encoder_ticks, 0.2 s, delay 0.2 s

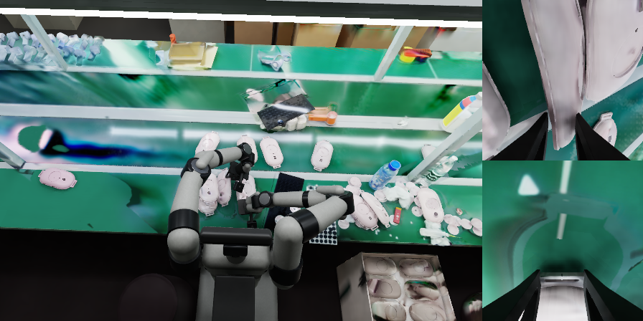R joints -58 44 -97 -117 -68 -9 -56, 290 -40 16, 23 5 -97, -15 99 2, 36. L joints -76 -2 -98 -54 -21 -37 -84, 427 54 67, 0 58 -81, 6 81 58, 24. Camera -195 -15 1310, 50 1 -87, 3 -100 1
1386,2546,948,712,1274,1941,1409,36,1188,2023,929,1433,1808,1626,1096,24

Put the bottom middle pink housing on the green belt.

1310,2729,940,703,1265,1859,1537,0,1198,1999,912,1466,1807,1626,1107,43
